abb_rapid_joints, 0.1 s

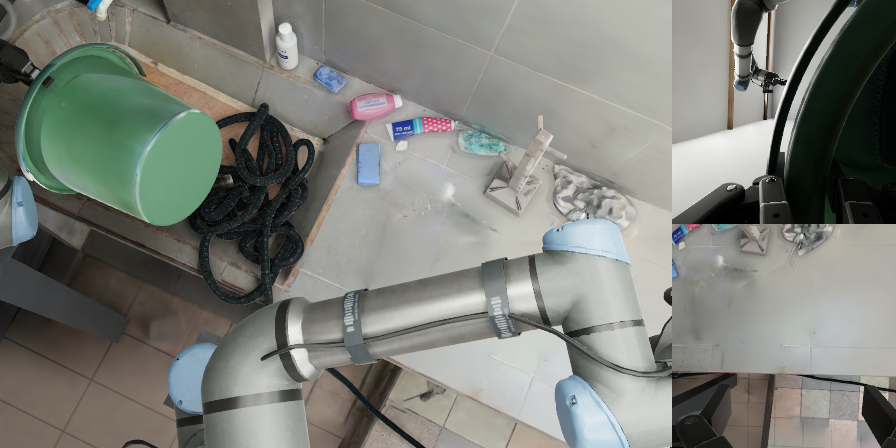R joints -146 -105 -51 -109 104 -56, 269 -820 595, 25 6 -97, 0 -100 -6, 87. L joints -47 -122 -114 -147 53 -78, 354 218 292, -13 -94 31, -6 -31 -95, 27. Camera 23 -497 1535, 24 9 -97, 42 -91 2
T_ROB_R: MoveAbsJ [-146.3,-105.0,-50.6,-109.1,104.4,-56.1], vmax, fine, tool0;
T_ROB_R: g_MoveTo 87.0;
T_ROB_L: MoveAbsJ [-47.2,-122.4,-114.1,-146.6,53.4,-77.6], vmax, fine, tool0;
T_ROB_L: g_MoveTo 27.0;

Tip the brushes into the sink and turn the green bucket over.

T_ROB_L: MoveAbsJ [-44.2,-127.9,-112.4,-149.4,56.7,-73.5], vmax, fine, tool0;
T_ROB_L: g_MoveTo 0.4;
